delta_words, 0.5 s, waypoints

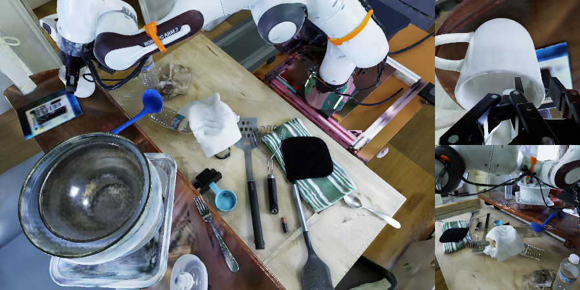R -450 679 545, -47 88 -8, 17 0 -98, 37. Camera 917, 0 89 45, 100 0 0

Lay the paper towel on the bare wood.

R right 24 up 66 away 9 ccw 1 close 1
